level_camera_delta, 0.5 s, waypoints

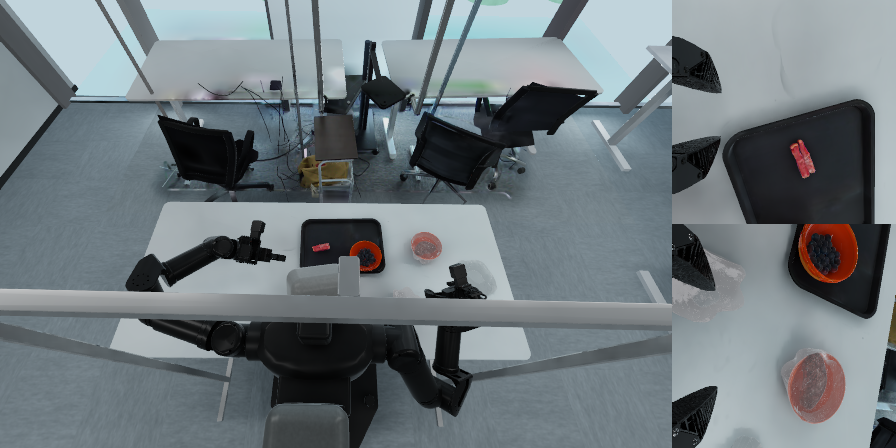R 426 1173 412, -18 83 53, 95 1 31, 92. L -242 1211 553, 40 88 28, 91 -33 -26, 44. Camera 1351, 1 85 52, 100 -1 0

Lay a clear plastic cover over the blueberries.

R672558562504546497500 L500500500500500500501
